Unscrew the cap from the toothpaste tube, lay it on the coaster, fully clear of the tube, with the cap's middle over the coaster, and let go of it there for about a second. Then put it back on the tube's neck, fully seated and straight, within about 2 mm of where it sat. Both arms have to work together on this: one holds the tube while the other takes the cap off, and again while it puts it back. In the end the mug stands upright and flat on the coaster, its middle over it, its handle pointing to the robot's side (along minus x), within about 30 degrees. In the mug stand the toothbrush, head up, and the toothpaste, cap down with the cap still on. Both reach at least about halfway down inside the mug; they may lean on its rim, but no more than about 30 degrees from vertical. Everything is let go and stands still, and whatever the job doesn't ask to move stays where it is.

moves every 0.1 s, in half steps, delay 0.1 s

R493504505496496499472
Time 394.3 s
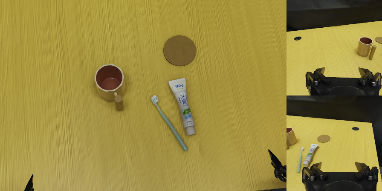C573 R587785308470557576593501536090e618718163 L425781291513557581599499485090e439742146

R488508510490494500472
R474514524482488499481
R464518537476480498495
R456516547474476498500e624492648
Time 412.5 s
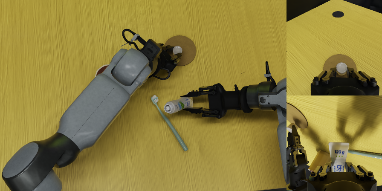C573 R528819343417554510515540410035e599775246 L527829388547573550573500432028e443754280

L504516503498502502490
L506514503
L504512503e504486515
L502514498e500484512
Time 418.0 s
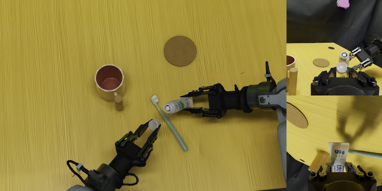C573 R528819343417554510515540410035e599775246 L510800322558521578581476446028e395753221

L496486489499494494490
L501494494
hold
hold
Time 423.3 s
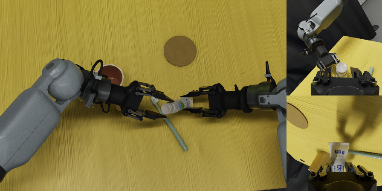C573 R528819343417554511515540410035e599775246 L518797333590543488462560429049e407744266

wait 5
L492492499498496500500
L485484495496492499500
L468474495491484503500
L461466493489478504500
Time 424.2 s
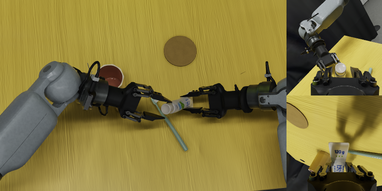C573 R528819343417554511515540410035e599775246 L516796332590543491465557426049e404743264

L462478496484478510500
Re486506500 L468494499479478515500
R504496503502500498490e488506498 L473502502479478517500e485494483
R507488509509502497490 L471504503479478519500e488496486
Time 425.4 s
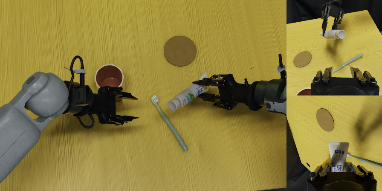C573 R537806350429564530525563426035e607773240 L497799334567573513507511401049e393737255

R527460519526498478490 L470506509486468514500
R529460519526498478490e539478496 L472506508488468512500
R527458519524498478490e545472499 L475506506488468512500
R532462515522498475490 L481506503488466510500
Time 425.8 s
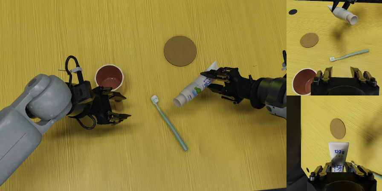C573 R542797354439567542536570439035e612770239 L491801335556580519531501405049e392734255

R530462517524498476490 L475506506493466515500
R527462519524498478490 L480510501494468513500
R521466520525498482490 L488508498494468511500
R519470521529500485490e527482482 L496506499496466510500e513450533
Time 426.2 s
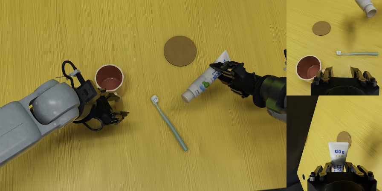C573 R547790358449568553548573452035e618766239 L488802337544585528555499417049e389712265

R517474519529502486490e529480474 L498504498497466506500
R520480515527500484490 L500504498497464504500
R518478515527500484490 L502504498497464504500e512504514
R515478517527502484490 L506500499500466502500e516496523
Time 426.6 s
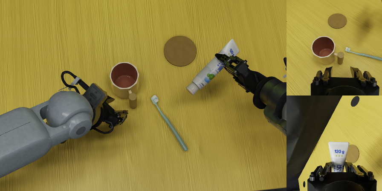C573 R551784363456560567556577468035e622764234 L486804337531588536577500436049e391709269

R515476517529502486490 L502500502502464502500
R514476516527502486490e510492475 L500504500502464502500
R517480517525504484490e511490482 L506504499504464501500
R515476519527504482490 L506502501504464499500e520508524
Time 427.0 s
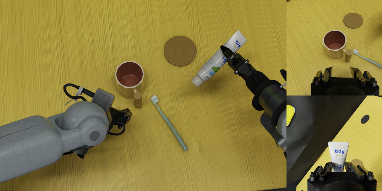C573 R554778368463549579563575483035e623763230 L485805338517588544591503460049e394710272

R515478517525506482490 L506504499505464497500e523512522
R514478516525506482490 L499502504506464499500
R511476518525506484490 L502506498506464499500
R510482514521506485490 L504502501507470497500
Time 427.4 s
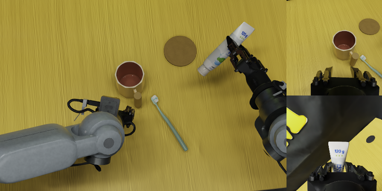C573 R557772372473535590574568496035e624762228 L484806339502585552599504491049e399715276

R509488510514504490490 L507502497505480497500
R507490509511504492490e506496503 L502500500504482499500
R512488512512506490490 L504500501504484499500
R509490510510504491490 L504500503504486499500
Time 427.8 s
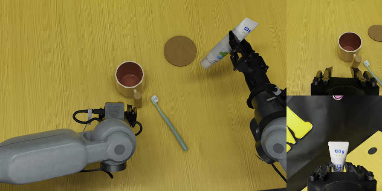C573 R558770374478529593577563499035e624762227 L484806338496584554600503504049e402718278

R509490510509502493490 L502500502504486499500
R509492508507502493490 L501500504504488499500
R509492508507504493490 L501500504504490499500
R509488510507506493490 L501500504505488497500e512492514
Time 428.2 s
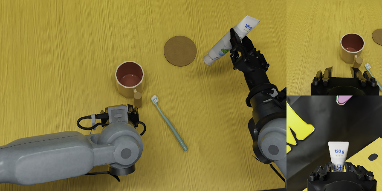C573 R559768376481524595581559502035e624762228 L484806338491582557599502514049e404721280

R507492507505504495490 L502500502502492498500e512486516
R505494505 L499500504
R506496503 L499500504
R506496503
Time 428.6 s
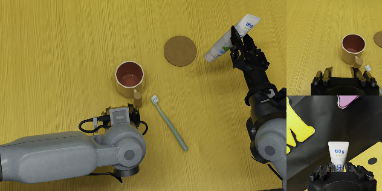C573 R560767376482522596582557502035e624762228 L484807338489582557599501517049e406720281

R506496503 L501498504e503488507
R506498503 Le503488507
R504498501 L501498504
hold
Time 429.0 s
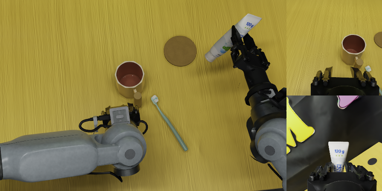C573 R560767376482522596582557502035e624762228 L484807339489581557599501517049e406719282

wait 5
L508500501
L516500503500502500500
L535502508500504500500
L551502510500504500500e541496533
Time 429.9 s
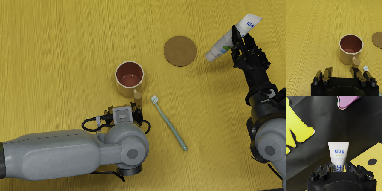C573 R560767376483522596582557502035e624762228 L487807339490581557599501516049e408719284

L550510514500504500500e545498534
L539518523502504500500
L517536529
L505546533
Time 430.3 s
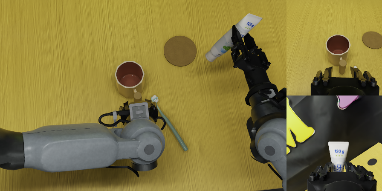C573 R560767376483522596582557502035e624762228 L497809343493581558599500513049e416719289

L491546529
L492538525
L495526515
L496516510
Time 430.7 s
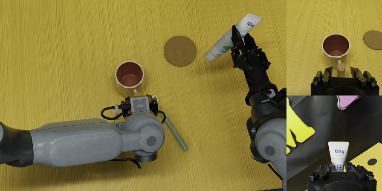C573 R560767376483522596582557502035e624762228 L496817349492581558599500513049e419722289

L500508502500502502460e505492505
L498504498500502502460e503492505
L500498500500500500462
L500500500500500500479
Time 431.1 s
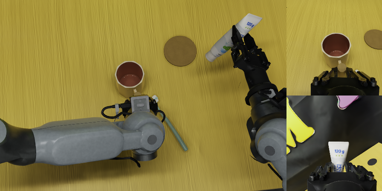C573 R560767376483522596582557502035e624762228 L496819349492581558599501513022e420722290

L500500500500500500478
L500500500500500500478
L500494500
L500488500
L505474505
L510462512
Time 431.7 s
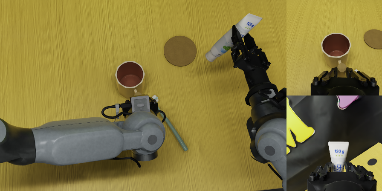C573 R560767376483522596582557502035e624762228 L496818349492581558599501513022e420721290

L514466514
L516474513
L509488506
L503492505
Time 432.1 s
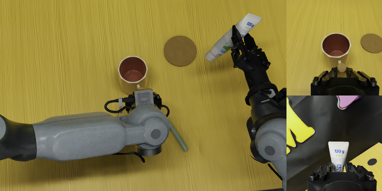C573 R560767376483522596582557502035e624762228 L499812351492581558599501513022e421719292

L499498504e501490504
L500498502
L499498504
hold
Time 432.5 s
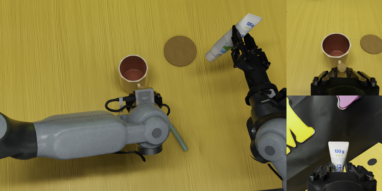C573 R560767376483522596582557502035e624762228 L499812351492581558599501513022e422718292

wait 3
L511500508500504500490
L521502518500508500490
L539502533500512500490
L549502545498514500490
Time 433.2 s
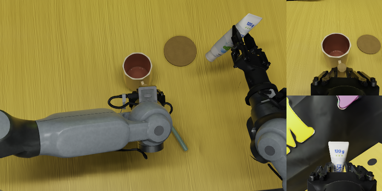C573 R560767376483522596582557502035e624762228 L502812354495581558600501508022e424718293

L544498542500512500490
L539498545502512500490
L549502547500516500490e533518508
L547500548500514500490e534522506
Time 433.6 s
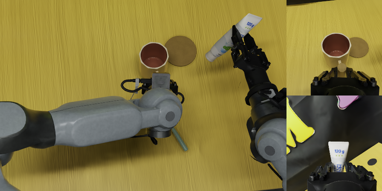C573 R560767376483522596582557502035e624762228 L513813362501582558600501497022e431718296

L547504546500512498490
L546504542502514500490
L539502537502512500490
L524500528500508500490e520518499
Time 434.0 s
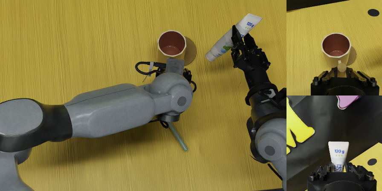C573 R560767376483522596582557502035e624762228 L523813370508581557599500486022e438721298

L516506525500504500490e517524497
L517512517500504500490
L518512513
L512510512500504500490
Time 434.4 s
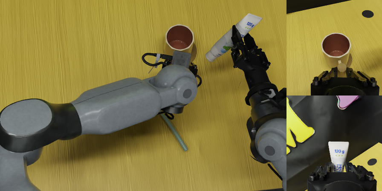C573 R560767376483522596582557502035e624762228 L528814375510581557598501482022e442724298

L509510510e507518495
L503508507e503522492
L506510501
L504510501
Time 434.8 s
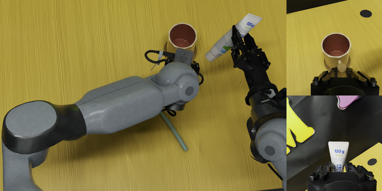C573 R560767376483522596582557502035e624762228 L529816376511581557598501480022e444726298

L502512502
L502510500
L500506500
Le497510495
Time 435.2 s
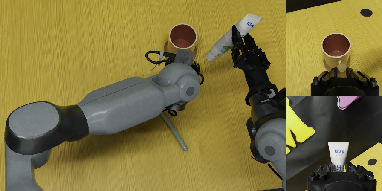C573 R560767376483522596582557502035e624762228 L530818377511581557598501480022e445727297

L500502500500502500526e497510495
L498502498500500500526
L496502499500500500522
L498502498500500500507
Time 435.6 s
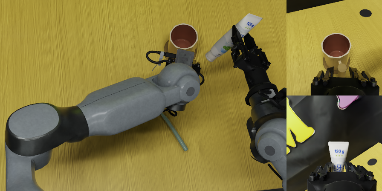C573 R560767376483522596582557502035e624762228 L530818377511581557598501479044e445728297

hold
hold
hold
hold
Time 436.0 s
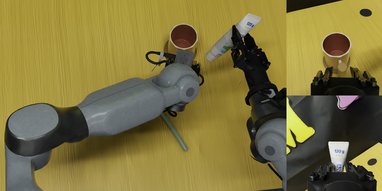C573 R560767376483522596582557502035e624762228 L530818377511581557598501479047e445728297

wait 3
L497490493
L496480485
R500500502502498498490 L495464469496498497490
R497500504503498496490 L491454456495494495490
R490508513506494489490 L483472444489486492493e462516484
